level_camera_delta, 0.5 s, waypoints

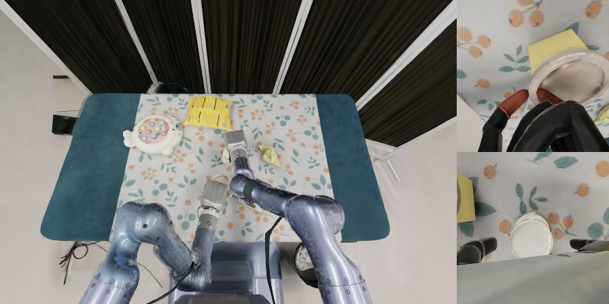R 10 756 325, -25 97 -4, -18 -1 98, 84, tips -14 72 140, -22 145 144, -27 74 91, -40 77 73, -56 76 66. L -31 768 133, 36 93 4, 17 -10 98, 9, tips 21 90 122, 46 102 148, 35 73 86, 44 77 67, 58 79 57. Camera 847, 0 92 39, 100 0 0

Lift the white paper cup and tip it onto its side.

R498518498499500500468t501508495i499490501 L500499499500499500525t502496506i500510503
